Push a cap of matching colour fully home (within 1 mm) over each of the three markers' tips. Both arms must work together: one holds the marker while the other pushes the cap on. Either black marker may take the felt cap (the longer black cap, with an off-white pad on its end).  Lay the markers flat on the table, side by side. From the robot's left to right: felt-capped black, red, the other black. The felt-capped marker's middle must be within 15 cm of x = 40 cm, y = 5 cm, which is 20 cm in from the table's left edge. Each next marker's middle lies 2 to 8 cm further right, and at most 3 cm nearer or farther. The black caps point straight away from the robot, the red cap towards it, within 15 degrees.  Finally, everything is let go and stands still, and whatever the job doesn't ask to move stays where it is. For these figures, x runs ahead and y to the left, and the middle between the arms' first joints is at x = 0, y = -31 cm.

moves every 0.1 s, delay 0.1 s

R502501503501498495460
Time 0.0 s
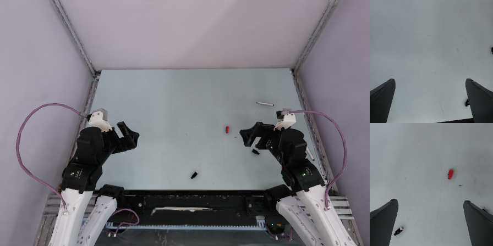C559 R556682354470533589590540516091 L438678349518546587593463500091

R503503507501496490460
R510510519499494480460
R516515530497494473474
R520516539495492468479
R520512544495489467490
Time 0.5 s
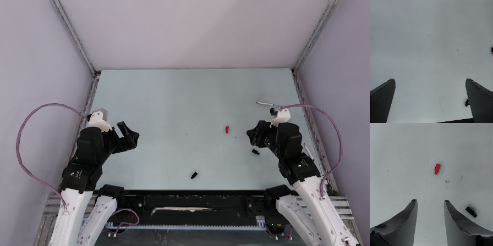C559 R560691360476549584596521515028 L438678349518546587593463500091

R520507547496485467500
R521506549496483467500
R521507549495481468500
R521509548493480469500
R523510548491478470500
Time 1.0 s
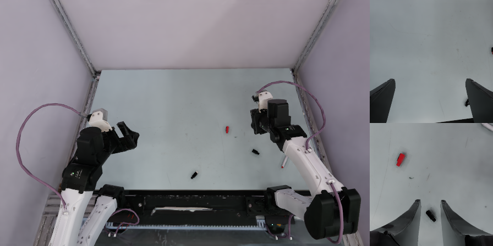C559 R567701376485570570594488532028 L438678349518546587593463500091

R525514546488478470500
R526518543486476471500
R526520540484475472500
R527521538482474474500
R527521537480473476500
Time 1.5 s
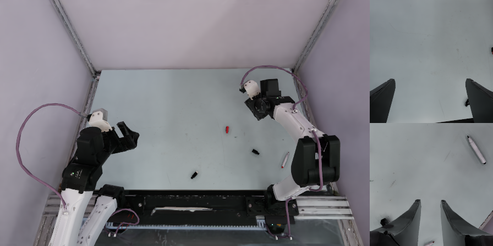C559 R574710395492585552574470560028 L438678349518546587593463500091

R527521535479473479500
R527521532478472481500
R525521529478473484500
R524520526477473486500
R522519521478475489500
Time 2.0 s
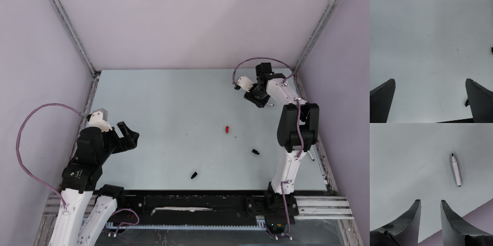C559 R582720414499595531546473585028 L438678349518546587593463500091

R520517517478477491500
R518514512481481493500
R516511511484484494500
R512507505488489496500
R509504501491493497500
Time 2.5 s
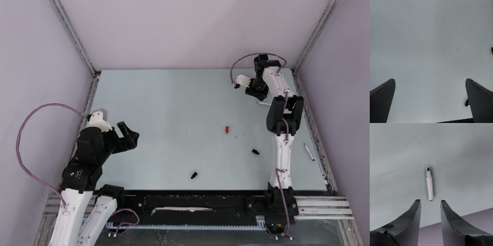C559 R586726427502598518524482595028 L438678349518546587593463500091

R507501493493496498500
R506499490494498499500
R505498489495499499500
R505498491496500499500
R505498492497500499500
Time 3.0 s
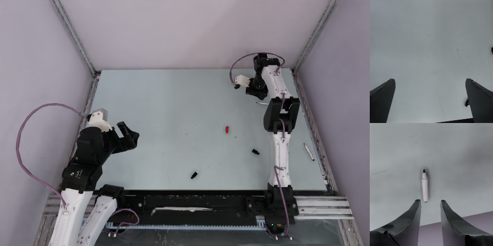C559 R587727427503599514521485597028 L438678349518546587593463500091

R505498493497500499500
R504498494
R503498495
R502497498
R500497500
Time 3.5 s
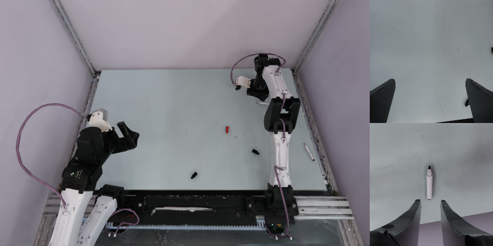C559 R588727425504599511521489597028 L438678349518546587593463500091

R500497502
R499498502
R499498502
hold
hold
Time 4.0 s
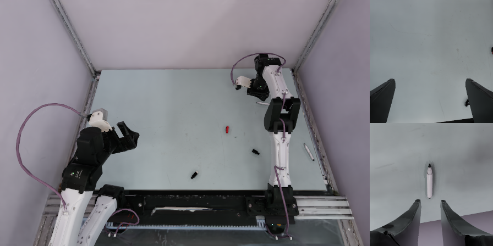C559 R588727425504599511521488597028 L438678349518546587593463500091

R501501508503500500500 L500500500500500500460
R503503515506500500500 L500500500500500500460
R505515515506500500500 L500500500500500500460
R507529514505501500500 L500500500500500500472
R507541504501501501500 L500500500500500500477
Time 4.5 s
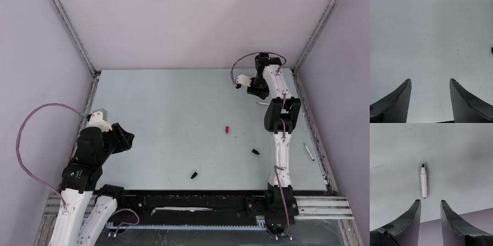C559 R589728428504599515521485597028 L438678349518546587593463500037

R505543497498500501500 L500500500500500500489
R502534496498500500500
R500523498499500500500
R499515500
R499512500
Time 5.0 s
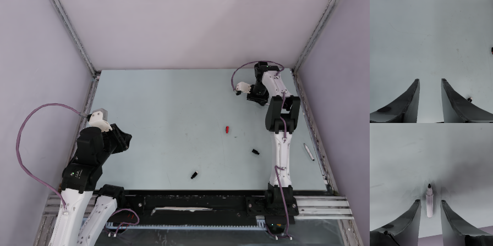C559 R591738426504599512522488597028 L438678349518546587593463500027

R499510499
R499508499
R499508499
R499508499
R499508499499500500472
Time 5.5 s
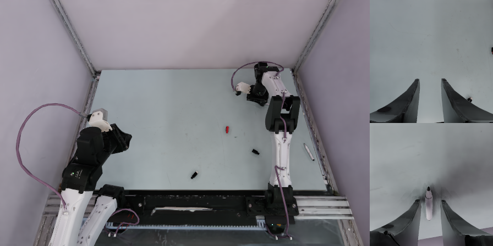C559 R591739426504599512522487597028 L438678349518546587593463500027

R499506499499500500472
R499506499499500500482
R499505498499500501493
R499505498499500501493
R499505498499500501493
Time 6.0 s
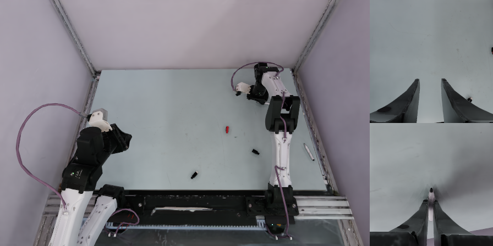C559 R591739426504599512522487597008 L438678349518546587593463500027

R499501498
R499496498
R498493494497500501493
R498490490495500501493
R497478493498503501493 L505504498497505502500
R495465498501506502493 L510508497495509504500
R484450508511516504493 L519516498487518507500
R475439516519525507493 L528521498482525509500
R456447498519537510493 L536523499477531509500
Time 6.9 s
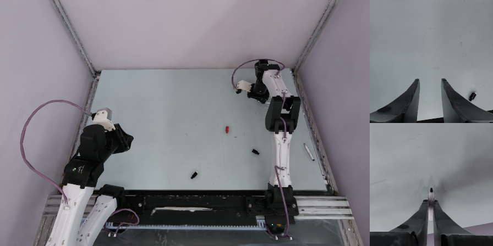C559 R590735425504599512531487594008 L441684349523558578595468495027

R439449484519544512493 L540521500477535507500
R424459462512551514493 L540518500477535505500
R417469453507556514493 L539516499478535503500
R414476454502560518493 L539515498478534500500
R412481455497562522493 L539513497479533498500
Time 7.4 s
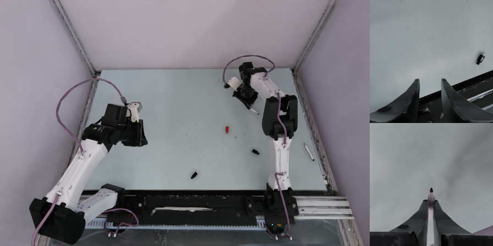C559 R563730408501599514574490566008 L454698352539584539591471471027

R410470471499563531493 L538514496479531496500
R406458483502564538493 L538514495478530495500
R406446492508562544493 L537513495477529493500
R406438498513560547493 L536512495477527491500
R410440493515557547493 L535511494476525490500
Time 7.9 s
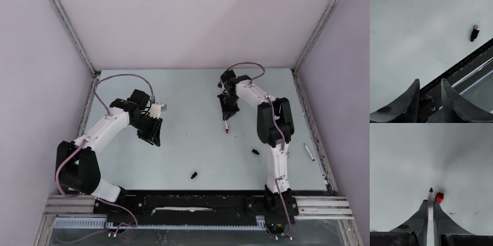C559 R534727394479596517598520503008 L466708355546589497578458454027

R412443492516554547493 L535510492476523489500
R414454481512550545493 L533509494477520490500
R415462473509547544493 L531509496479516491500
R424474464504536536493 L523503495483511493500
R434482459501526529493 L517497494488507494500
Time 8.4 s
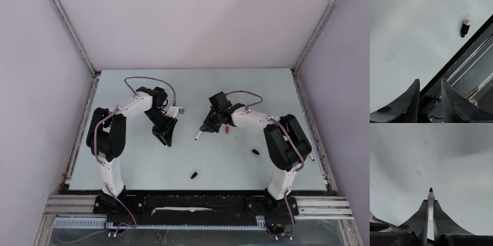C559 R506725373459584537572554457008 L477719358547581466564442450027

R449481470502514521493 L511489492492504495500
R460480478503507515493 L509485492494503495500
R471473494505504512493 L508485492495502496500
R478471503507503510493 L507487491495501496500
R487472508507503508493 L506488491495501497500
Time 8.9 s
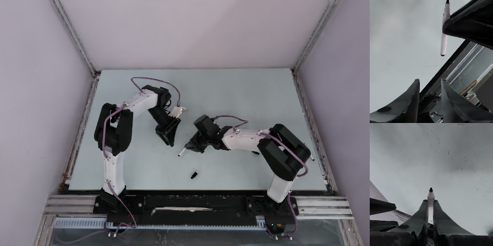C559 R494728359452580535563559450008 L478719358548579462562439450027

R490474509507503507493 L506489491495501497500
R491475508506502506493 L506490492496501497500
R491475508506502506493 L504492495497500498500
R491474508506502506493 L502496497
R491474508506502506493
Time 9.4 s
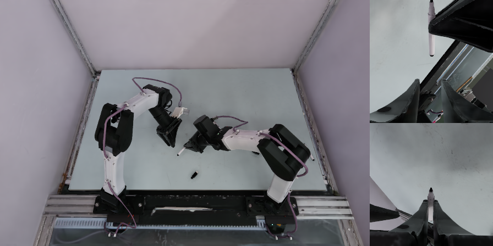C559 R493727360452580536562560449008 L479717356549576458560435453027

R492476508506502506493
R493482507505501504493
R495490506503501502493
R497496503
R497498503
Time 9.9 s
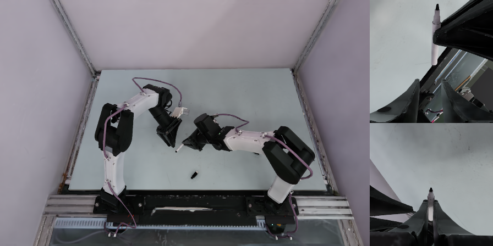C559 R492722361449576541558565451008 L480716356550576458560435453027

R498498502
hold
hold
R501503499
R501503499
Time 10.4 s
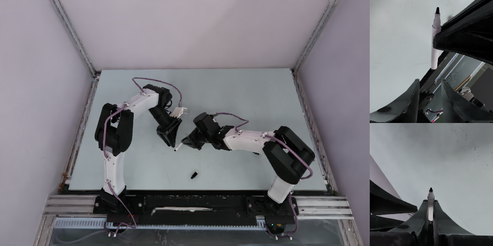C559 R491721362449575542557566452008 L480716356550576458560435453027

R501503499
R501503499
R501503499
R501503499
R501503499
R501503499 L506503502501499500500
R501503499 L513506503502498499500
R501503499 L518510501502499499500
R501503499 L522514497
R501502499 L516515491499501500500
R501503499 L509516487497501501500
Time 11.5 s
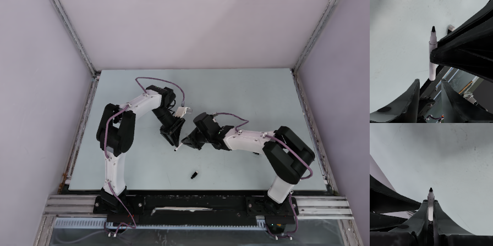C559 R491721362449575542557566452008 L485719357550577461559436450027

R501503499 L502513488496500501500
R500502499 L500510489496500501500
L500507492497500501500
L500506492497500501500
L499506491497500501500
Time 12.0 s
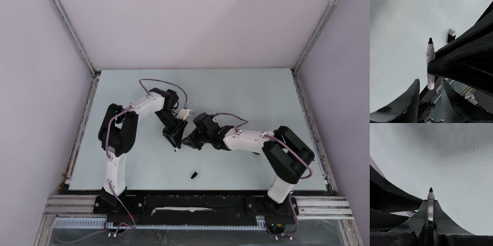C559 R491721362449575542557566452008 L486720356550577461559437450027

L499506491496500501500
L499505492497500501473
L500502495498500500473
L500500497499500500484
L499500499499500500493
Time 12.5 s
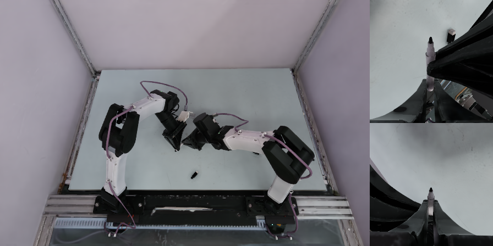C559 R491722362449576541558565451008 L486722354550576459559435452008

L499500499500500500493
L499500499500500500493
R499498501500500501519
R499498501501500501519
R499498502501500501517
R499498502
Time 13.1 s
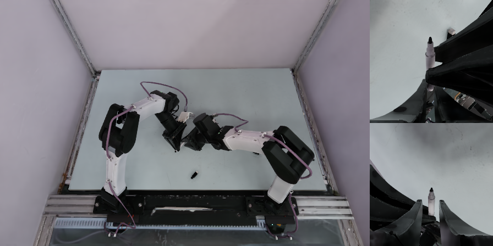C559 R491722361450576541558565451025 L486722354550576458559435452008

R499498502 L499499501
R499498501
R499498501
R504498497499500500506
R509498492497500498506
R523499477490502492505
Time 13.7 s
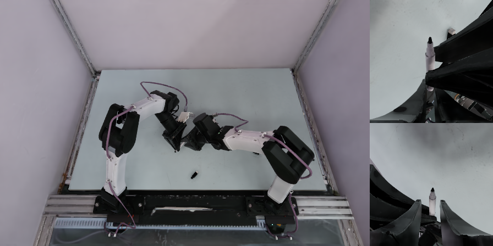C559 R491722361450576541558565451030 L486722354550576458559435452008

R535499462484504487500
R545507445474507476500
R549517434466509468500
R544529431463509461500
R543536432464508458500
